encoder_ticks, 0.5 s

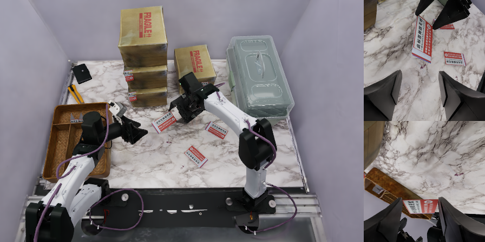R joints 37 111 94 -49 -8 85, 336 20 131, 23 37 -90, -68 -60 -42, 52. L joints -6 51 25 6 46 -8, 251 158 166, 58 -78 -24, -68 -62 38, 54. Camera -133 -19 982, 46 1 -89, 4 -100 1
2465,3310,3123,1489,1954,3016,52,1981,2628,2333,2116,2574,1958,54

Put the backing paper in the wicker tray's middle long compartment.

2464,3280,3124,1507,1933,3013,46,1977,2622,2333,2121,2569,1944,54
